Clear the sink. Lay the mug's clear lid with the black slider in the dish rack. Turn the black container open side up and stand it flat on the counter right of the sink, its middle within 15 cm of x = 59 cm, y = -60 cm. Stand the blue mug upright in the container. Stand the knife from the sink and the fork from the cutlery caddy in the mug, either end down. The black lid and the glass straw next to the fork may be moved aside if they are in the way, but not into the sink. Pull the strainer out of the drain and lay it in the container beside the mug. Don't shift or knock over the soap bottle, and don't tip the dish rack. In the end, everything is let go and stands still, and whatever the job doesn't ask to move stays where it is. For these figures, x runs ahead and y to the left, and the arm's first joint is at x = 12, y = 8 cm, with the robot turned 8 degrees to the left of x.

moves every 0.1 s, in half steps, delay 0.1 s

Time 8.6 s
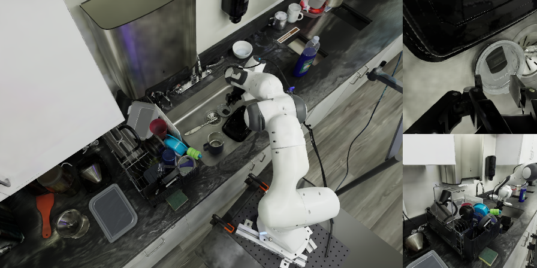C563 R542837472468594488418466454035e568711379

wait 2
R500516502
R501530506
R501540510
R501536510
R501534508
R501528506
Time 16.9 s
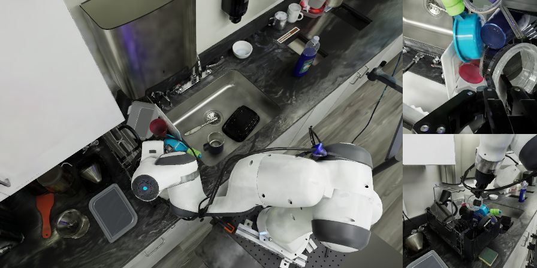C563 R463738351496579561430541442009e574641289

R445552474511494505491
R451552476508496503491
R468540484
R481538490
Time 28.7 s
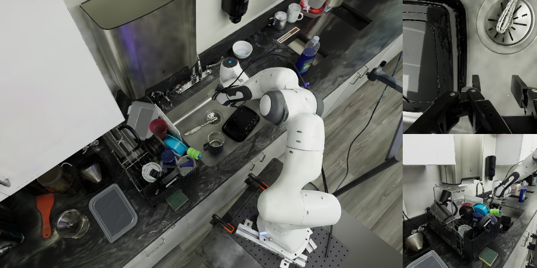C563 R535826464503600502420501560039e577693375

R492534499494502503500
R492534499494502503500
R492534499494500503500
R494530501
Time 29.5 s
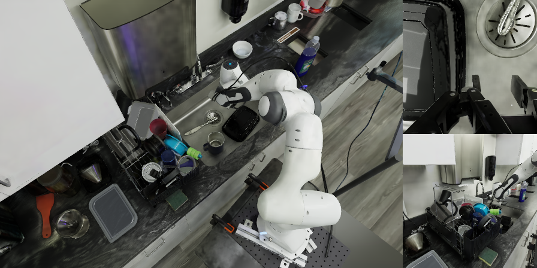C563 R535830464502600500420501560039e576697377

R496514496
R498510498
R500506500
hold
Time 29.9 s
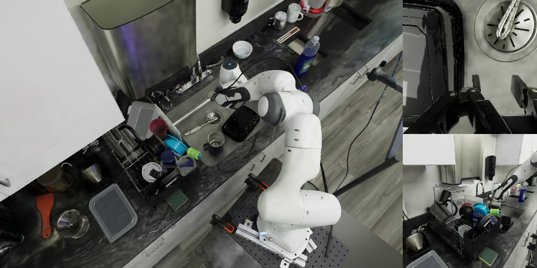C563 R534832464501600499420501560039e576698377

R504498502
R504498500
hold
hold
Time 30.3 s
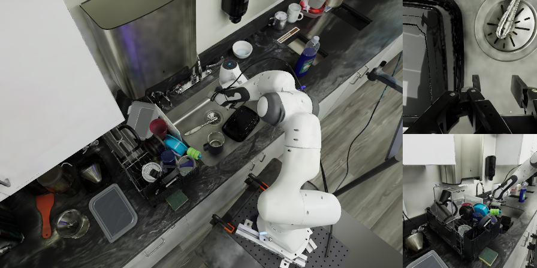C563 R534832464501600499420502560039e576698377

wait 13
R504516500500502500500
R508536501
R509554505500504500500
R507568509
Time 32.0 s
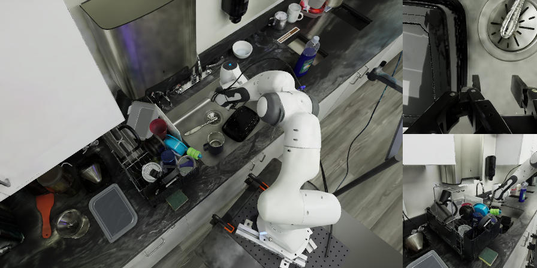C563 R536833463502600498420503561039e576699377

R505574511502506502500
R508574513502506502500
R515558504502506500500
R524542497
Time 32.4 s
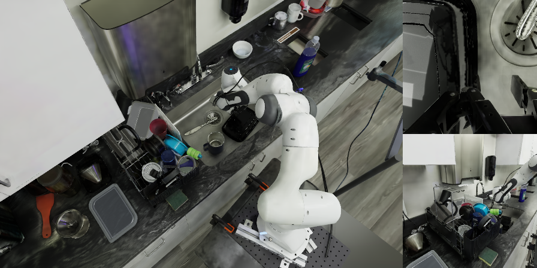C563 R539841462504600496421505561039e575703378

R529528491500504498500
R532518480
R535514472498502496500
R536508467
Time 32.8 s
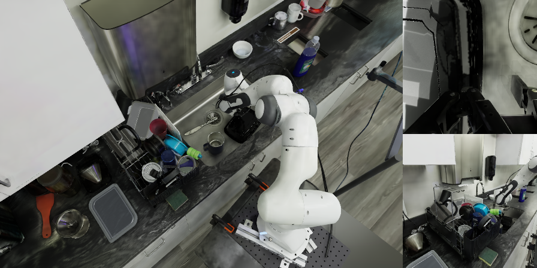C563 R545845459506600494422509562039e576704379

R541504469498506496500
R543500473498510496500
R542500483495520495500
R541502491495526495500
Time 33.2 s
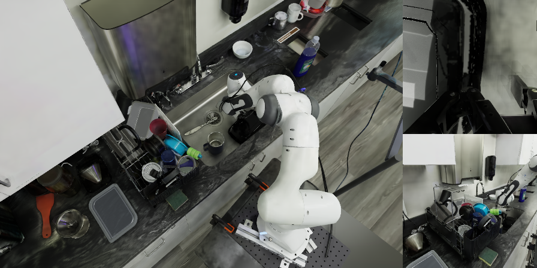C563 R551846456509599492424512563039e577702378

R538504496493530495500
R536504498491532495500
R533506492491524495500
R529510489493516495500
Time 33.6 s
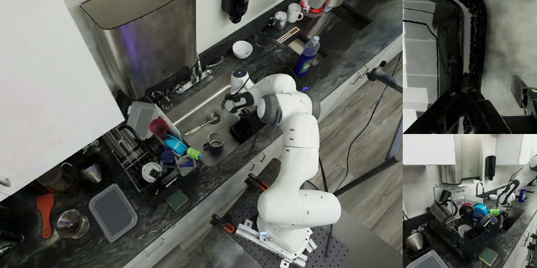C563 R556844456510599490433514573039e577701378

R526504481489508489500
R525494477482506482500
R529484474477504477500
R531478472474504471500
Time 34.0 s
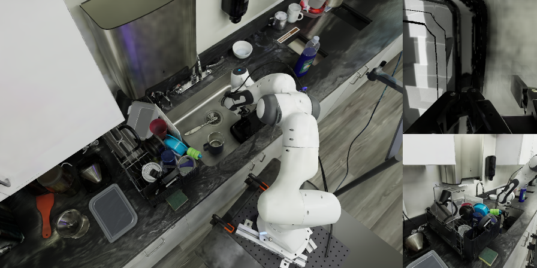C563 R557842456514598485435520573039e575701378

R531482470474502469500
R531488472472502469500
R531496472472504469500
R531504476472504471500
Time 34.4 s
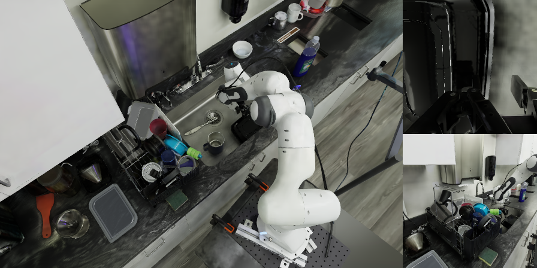C563 R558835453527593474438537569039e570702378

R532512478474504471500
R530518480475502473500
R532518480475502473500
R532516480473502473500
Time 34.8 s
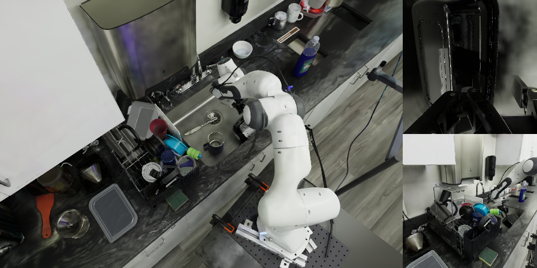C563 R560831451537586465444551565039e565707378

R536512478473500475495
R538508477475500479495
R538504479482500484494
R538498479486500488500
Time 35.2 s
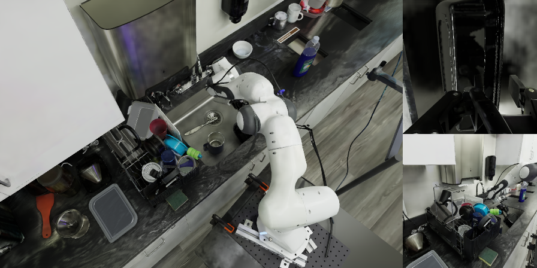C563 R563827447548576455451565558034e561714378

R538492479489502493494
R538486479491502495495
R537480475492502497491
R538474467490504497494
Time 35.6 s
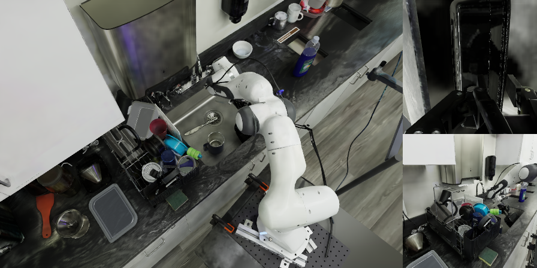C563 R566823445550573452453569556026e560713378

R543472455486506498494
R548474446484506498500
R550482444482508498500
R551488440481508496500
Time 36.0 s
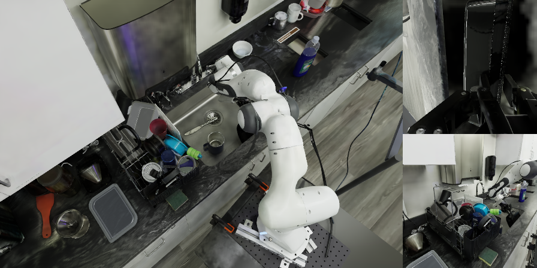C563 R570818441550569448456573553020e562709378

R539500453486506498500
R526508469492504501500
R514512480494502503480
R509514487496502502480
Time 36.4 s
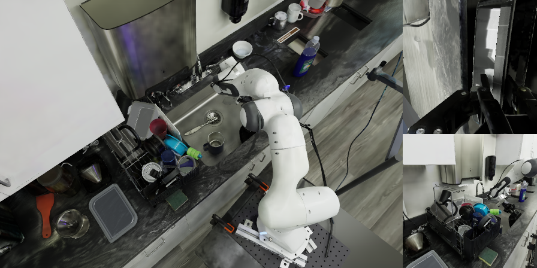C563 R576816435550564442459577549019e563706378

R507516491498500502482
R504522496500500504491
R500504502500500504491
R497488506500500504491
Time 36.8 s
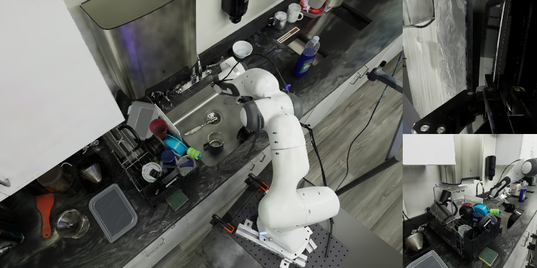C563 R576815434550563441460578549009e563706378

R493470511
R489454513
R488446514
R488446514
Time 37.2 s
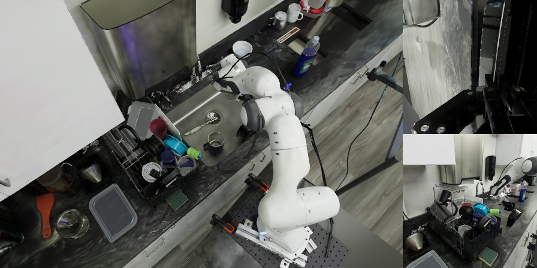C563 R575810435550564441459577549009e563703377

R491466511
R497488506
R500504504
R502512502
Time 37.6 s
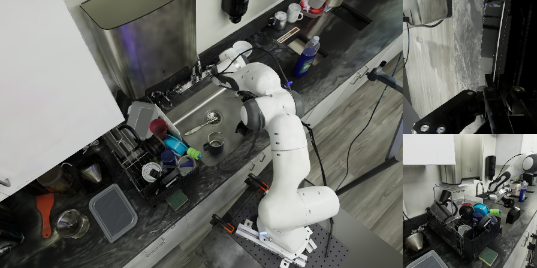C563 R573803437550564442459576549009e563700376

R502514502
R502514502
R502514502
R502512504
R503510506
R503506506
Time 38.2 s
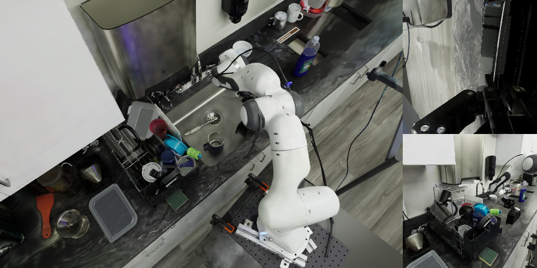C563 R573805436550564441459577549009e563701376

R501502506
R500500504
hold
hold
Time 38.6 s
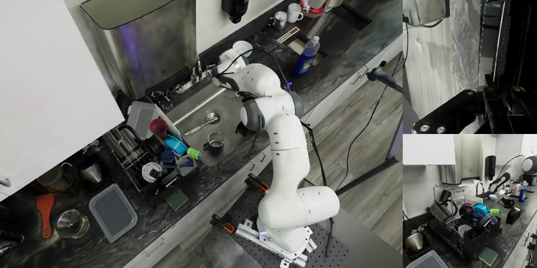C563 R574805437549564441458577549009e563702377

hold
hold
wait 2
R498470504
R495440509
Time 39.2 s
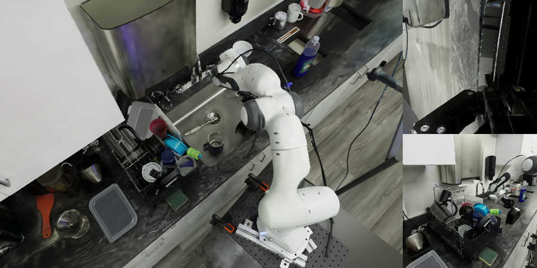C563 R573805437549564441458577549009e563702377

R488398518504502500491
R482364522508502501491
R480358516521510504491
R479366509533516504491
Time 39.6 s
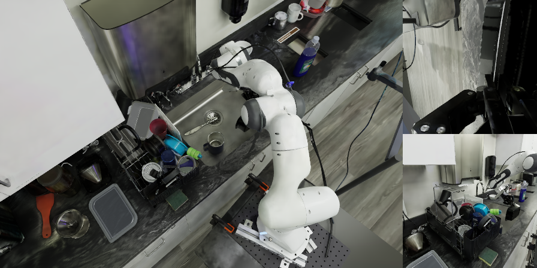C563 R572790441548566442459575552009e564696375

R481396492539524507492
R484424480543528509491
R492452471545532509492
R498468466547534508491
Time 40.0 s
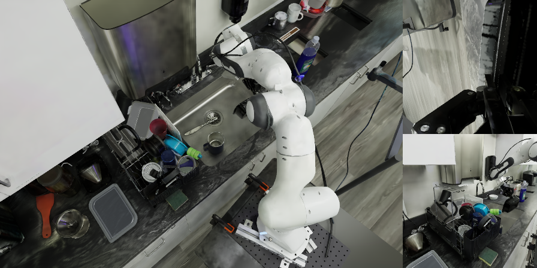C563 R570776444542576451462564567009e566683369

R506478463548534510491
R512482464548534510491
R522486467548534512491
R531490470548534512491
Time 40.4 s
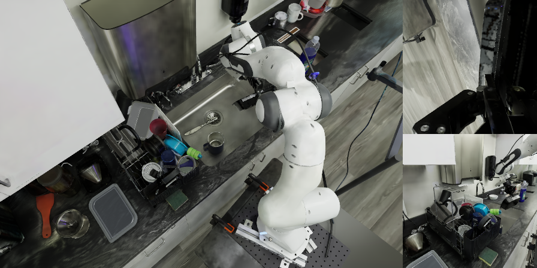C563 R571773445532589467471543586009e570667359

R543498475550534514492
R550504480550532514491
R563512485550532516492
R571516490550532518492
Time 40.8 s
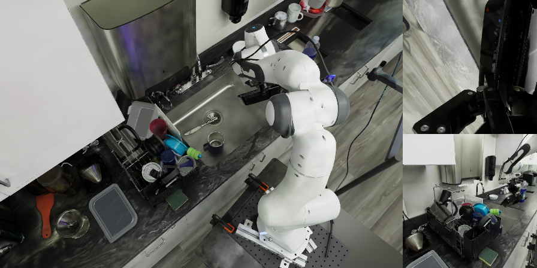C563 R577773446526595483480523595009e574658350

R578522495549530518492
R580524499546530517492
R564518496536526514492
R562518499536526514492
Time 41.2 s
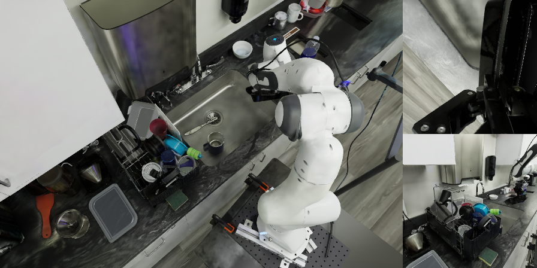C563 R590778449519598502489500599009e579654345

R561518507540526513492
R551514504534524512492
R557518505535528510492
R562520513539532509492
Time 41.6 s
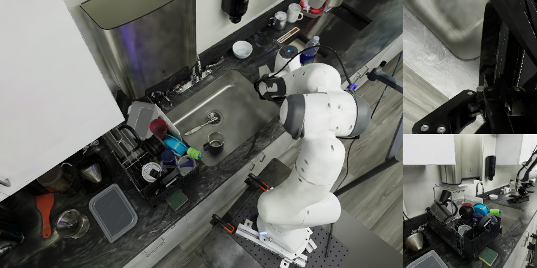C563 R601782453516597518499482598009e582654344

R563526519543538507492
R563532519545540505492
R549532520542542501492
R533530520540544497492
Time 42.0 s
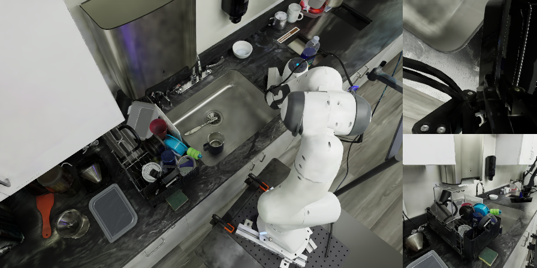C563 R610786456518593533514464592009e582656347

R521532522538546496492
R515534524538546496492
R513542523532538496492
R516542520528530497492
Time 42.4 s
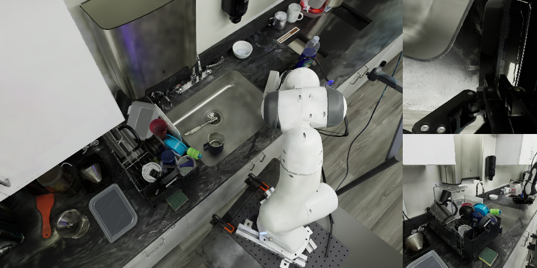C563 R612792459528586542530450581009e570663355

R522536518524524497492
R524522517520520498492
R522510518516514498492
R518502516514510500492
